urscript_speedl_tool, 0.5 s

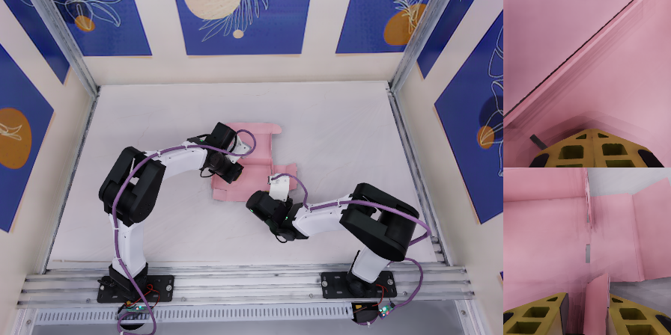R 61 927 451, -5 62 78, 100 9 -2, 25. L -58 939 532, 37 91 21, 72 -14 -68, 0. Camera 955, 0 86 51, 100 0 0

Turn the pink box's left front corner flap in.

speedl(in_tool([-0.002, 0.007, 0.002, -0.09, 0.16, -0.15]), a=5) # right
rq_move(221) # right
speedl(in_tool([0.000, -0.001, 0.000, 0.00, 0.00, 0.00]), a=5) # left
rq_move(255) # left
